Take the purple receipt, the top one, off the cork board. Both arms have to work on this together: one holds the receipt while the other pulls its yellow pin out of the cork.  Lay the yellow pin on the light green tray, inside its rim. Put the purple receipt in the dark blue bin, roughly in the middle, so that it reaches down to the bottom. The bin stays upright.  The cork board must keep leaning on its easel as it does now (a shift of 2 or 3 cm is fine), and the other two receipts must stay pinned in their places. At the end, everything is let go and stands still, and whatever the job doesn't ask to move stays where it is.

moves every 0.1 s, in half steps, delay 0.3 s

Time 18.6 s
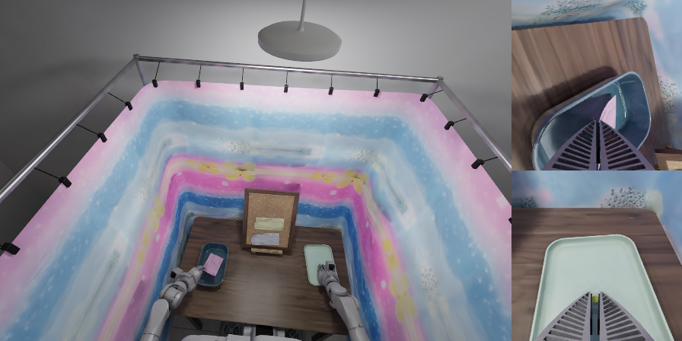C548 R607858382507574567600500490008e599775245 L435845371521577560537437568001e404747241

R496504500 L496512502
R496504500 L496510502
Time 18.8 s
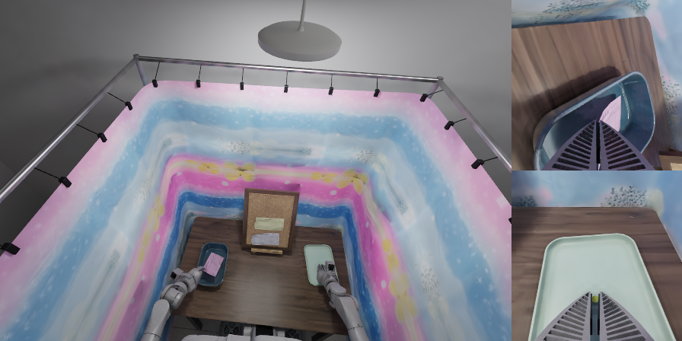C548 R607859382507574567600500490008e599775245 L435847371521577560537437568001e404748241

R496506500 L496510502
R498506500 L496512502
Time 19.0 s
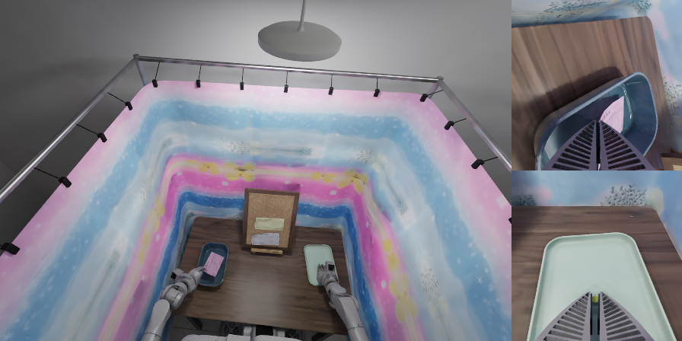C548 R607860382507574567600500490008e599775245 L435848371521577560536437568001e404749242

R498504500 L498512502
L498506502
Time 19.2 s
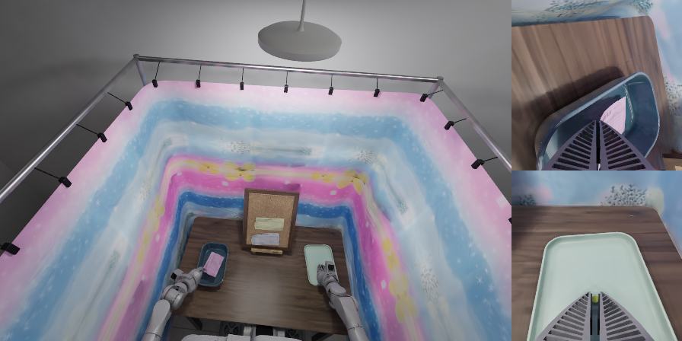C548 R607860382507574567600500490008e599775245 L435849371521577560536437568001e405749242

hold
hold
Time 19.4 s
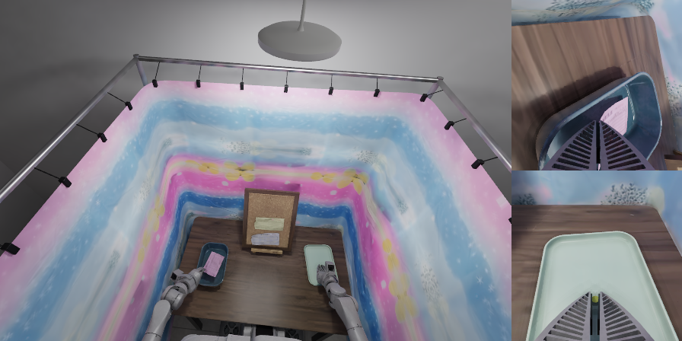C548 R607861382507574567600500490008e599775245 L435851371521577561536437568001e405749242

hold
hold
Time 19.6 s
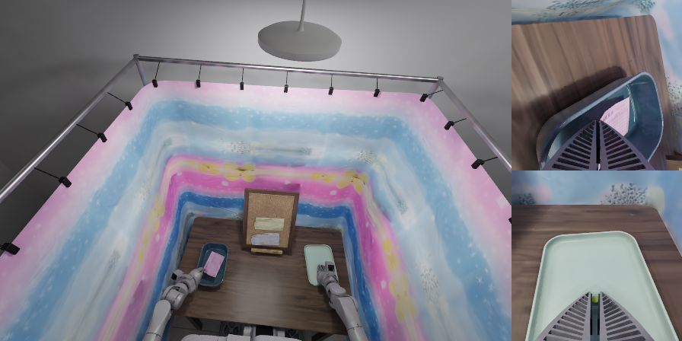C548 R607861382507574567600500490008e599775245 L435851371521577561536437568001e405750243

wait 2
R500500500498500500518 L500500500500498500522
R500500500498500500518 L500500500500498500522
R500500500498500500510 L500500500500500500514
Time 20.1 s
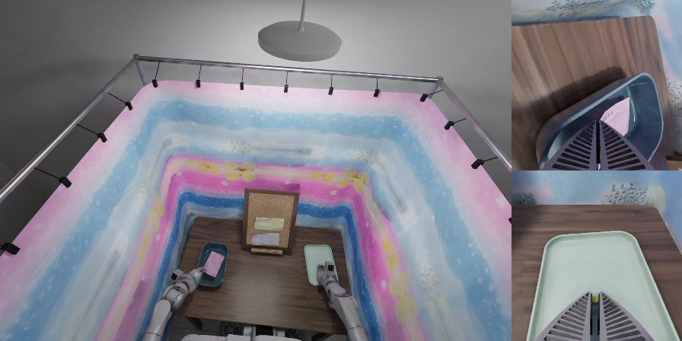C548 R607861382507574567600500490008e599775245 L435851372520577561537437568001e405750243

hold
hold
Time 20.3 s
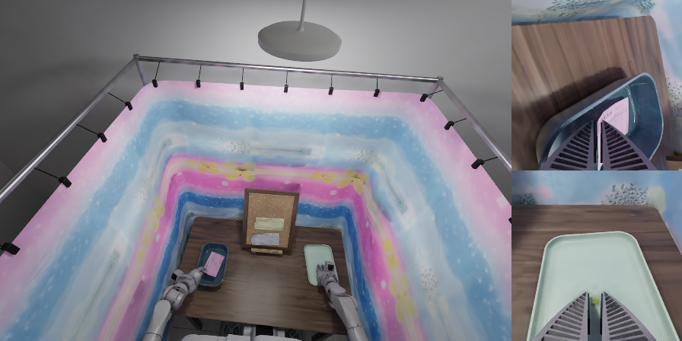C548 R607861382507574567600500490020e599775245 L435851372520577561536436568014e405750243

hold
hold
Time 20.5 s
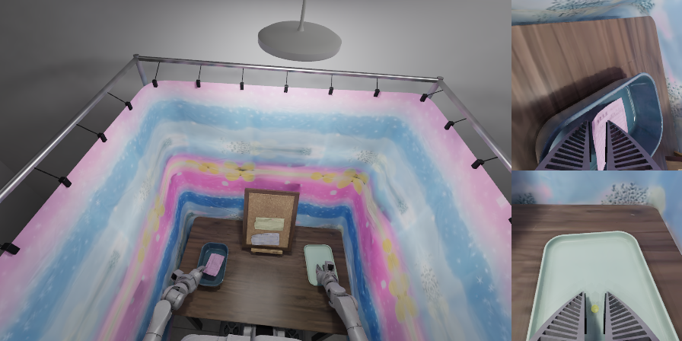C548 R607861382507574566600499491025e599775246 L435851372520577561536436568021e405750243

R499482486 L497482488
R498464474 L492464475
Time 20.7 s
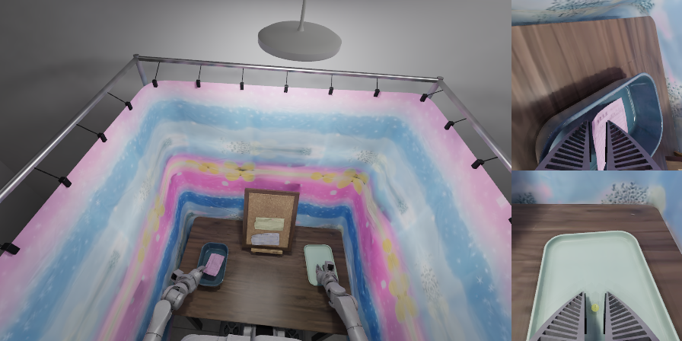C548 R607861382507575566600499490025e599775246 L435851372520577561536436568021e405750243

R497450464 L493448465
R494442460 L496440460
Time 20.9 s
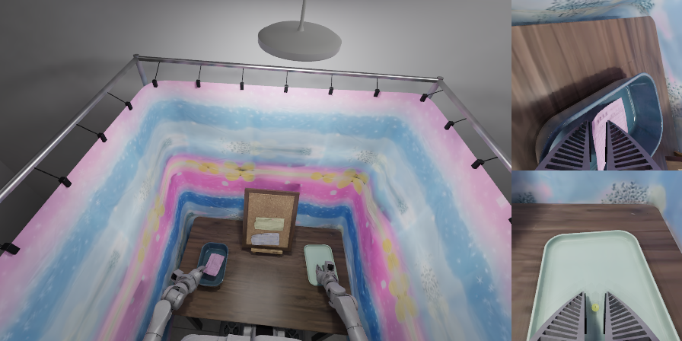C548 R606860382507575566600500490025e599775245 L434850372520577561536436568021e405749242

R495434466 L499432466
R495434470 L501432472
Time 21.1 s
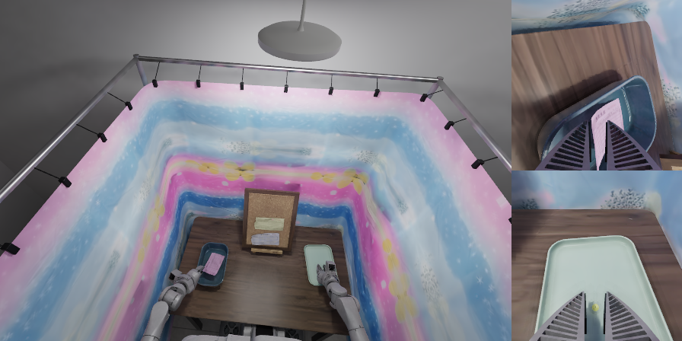C548 R606855380507574567599500490025e599774243 L433845370520576562536436568021e404747239

R496462480 L503462484
R495492488 L505492490
